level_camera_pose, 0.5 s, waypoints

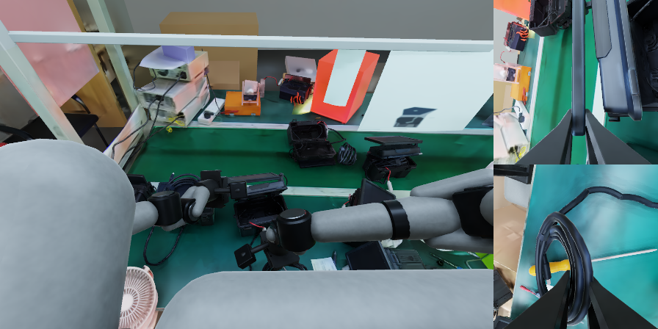R 88 617 223, 6 99 -14, -30 15 94, 13. L -47 524 428, 50 53 69, 11 75 -66, 11. Base. Camera 713, 1 72 70, 100 -1 0
R522654306506599486470515594013 L488631357550553569511575434011 B500500500

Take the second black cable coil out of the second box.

R521654306505599486470515594000 L488631357550553569511575435000
